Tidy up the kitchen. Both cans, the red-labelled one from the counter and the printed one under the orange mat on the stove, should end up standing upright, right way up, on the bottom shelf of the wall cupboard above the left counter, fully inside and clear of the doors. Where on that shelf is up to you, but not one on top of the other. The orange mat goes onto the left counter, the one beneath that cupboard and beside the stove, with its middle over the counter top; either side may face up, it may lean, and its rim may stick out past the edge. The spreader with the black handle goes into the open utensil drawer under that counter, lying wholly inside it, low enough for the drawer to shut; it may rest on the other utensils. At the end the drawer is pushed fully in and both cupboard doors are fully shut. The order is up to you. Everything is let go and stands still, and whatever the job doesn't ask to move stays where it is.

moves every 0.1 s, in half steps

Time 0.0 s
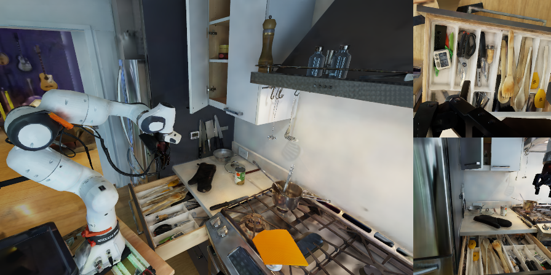C522 R433636486478597510442479579088e364548396

R521514503499502497460
R541528505497502497460
R578554511494504493460
R611576512493506492469
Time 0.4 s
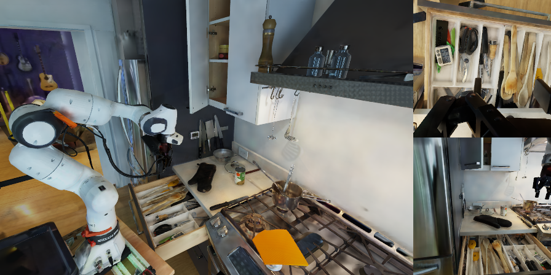C522 R438640487481598510443481580060e367547399

R636594515490506489478
R650602517489506491488
R658604520487504490500
R661606522487504490500
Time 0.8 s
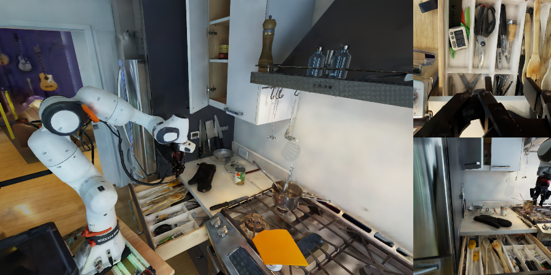C522 R457654489487599507447487584043e380543413

R663604522488504488500
R663606522488504488500
R661604522488504488500
R661604522488504488500
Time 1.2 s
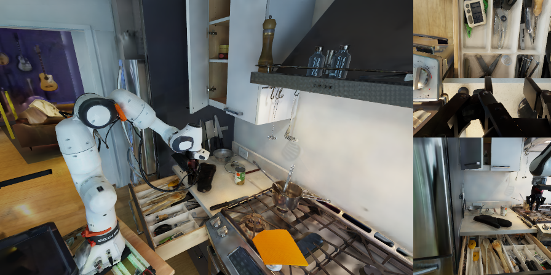C522 R478669492493600503449494586043e398544430

R663604522488504488500
R663606522488506488500
R658602520488506488500
R651598519488506488500
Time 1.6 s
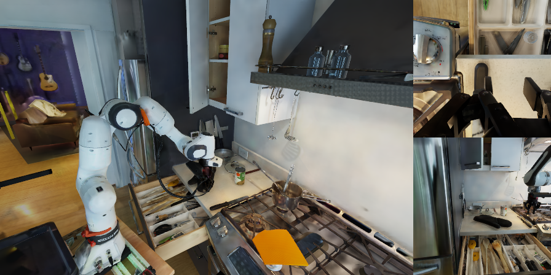C522 R498683495499600498452501587043e414552444

R630584519489506491500
R613570517491506491500
R590552514493506492500
R572540510494504493500
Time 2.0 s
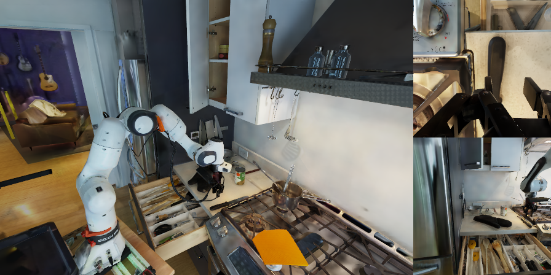C522 R513693498502600495453505588043e425561452

R550524505496504494500
R533512499
R521504496
R515498496
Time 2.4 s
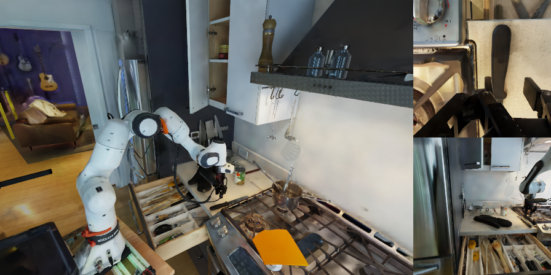C522 R516696499503600494454506588043e428565455

R511498494
R510500493
R508500493
R506502496
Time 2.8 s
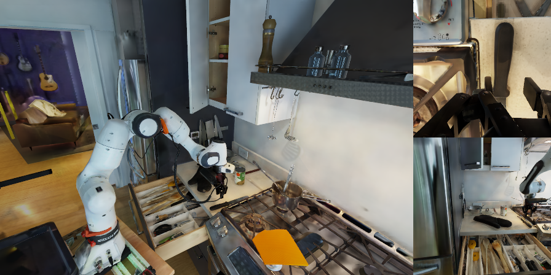C522 R517695498504600493455508589043e428565455

R504502500
hold
hold
hold
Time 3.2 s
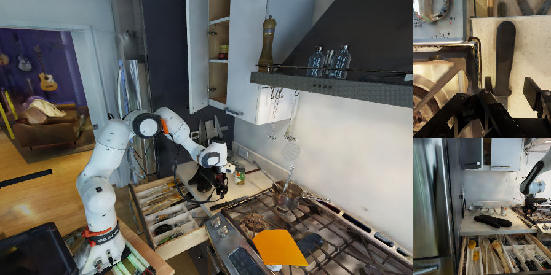C522 R518696498504600493455508589043e428565455

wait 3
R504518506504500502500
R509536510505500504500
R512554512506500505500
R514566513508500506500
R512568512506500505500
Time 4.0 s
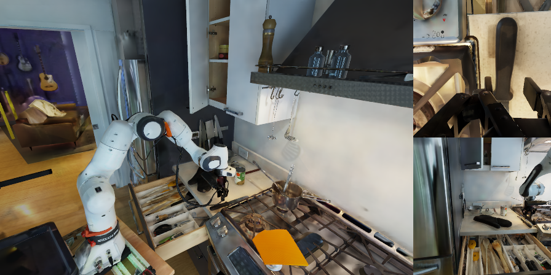C522 R519702499503600494456507590043e432569456

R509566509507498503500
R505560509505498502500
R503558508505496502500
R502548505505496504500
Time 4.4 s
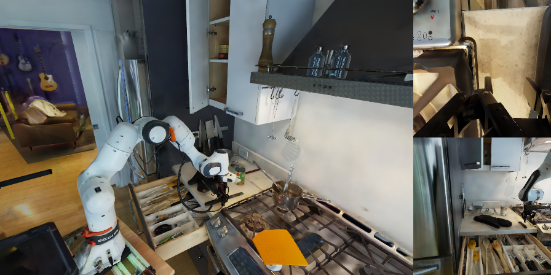C522 R520712499503600494456506590043e436574458

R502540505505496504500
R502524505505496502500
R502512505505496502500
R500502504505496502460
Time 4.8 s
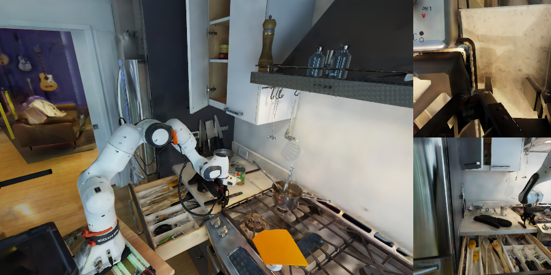C522 R520716499503600494456506590043e437577459

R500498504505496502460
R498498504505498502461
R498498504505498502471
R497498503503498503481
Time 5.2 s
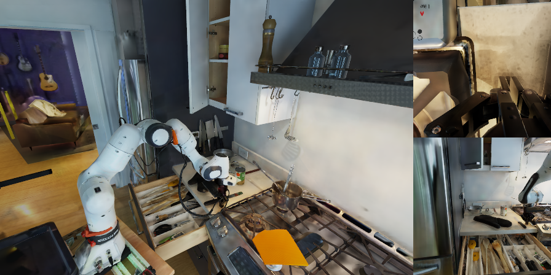C522 R521716499502600496456505590005e438577459

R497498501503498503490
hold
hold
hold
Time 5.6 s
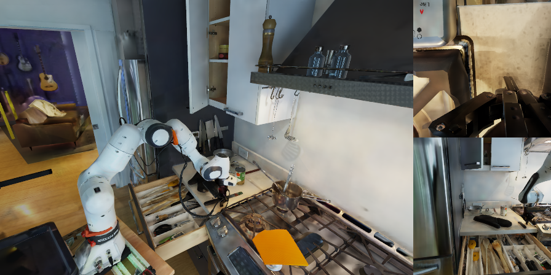C522 R521716500502600497455503589000e438577459

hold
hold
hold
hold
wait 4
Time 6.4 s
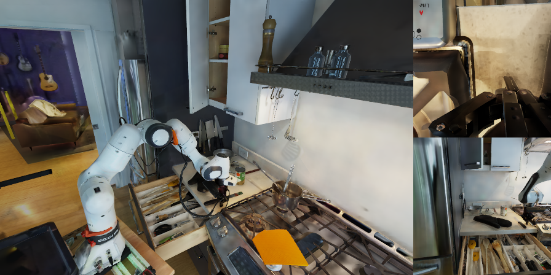C522 R520716500501600497455503589000e438577459

hold
R499474502498500499540
R498450504498500499540
R483420514500500500536
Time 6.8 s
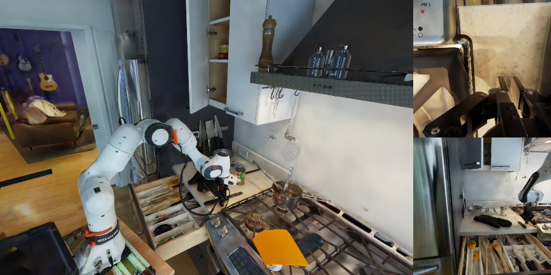C522 R520713500501600497455503589017e437575458

R467398525501500498527
R446408537503500499518
R428426544502502501508
R425456536502502501506
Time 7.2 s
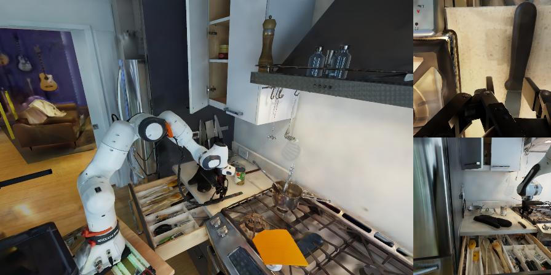C522 R517701506500600499454501589040e432569457

R434476525502504501505
R455490508500504500505
R473498497
R484500491498506499500
